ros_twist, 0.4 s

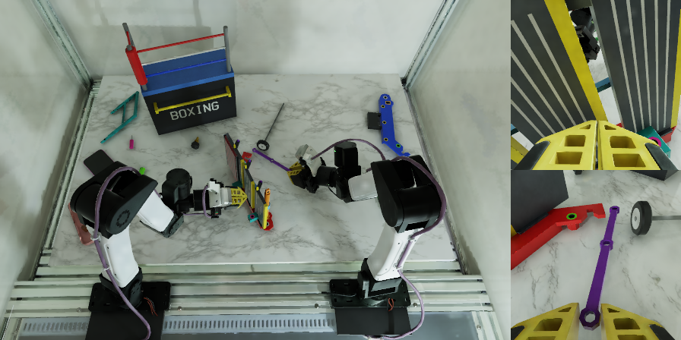R 343 -125 45, 40 80 -44, 88 -46 -4, 13. L 238 18 91, 13 -98 -15, -96 -9 -28, 0. Camera -170 -5 946, 50 -1 -87, -1 -100 1

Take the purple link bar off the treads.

right_twist: {linear: {x: -0.018, y: -0.055, z: -0.018}, angular: {x: -0.02, y: -0.02, z: 0.02}}
right_gripper: {position: 0.000}
left_twist: {linear: {x: 0.000, y: 0.000, z: 0.000}, angular: {x: 0.00, y: 0.00, z: 0.00}}
left_gripper: {position: 0.000}
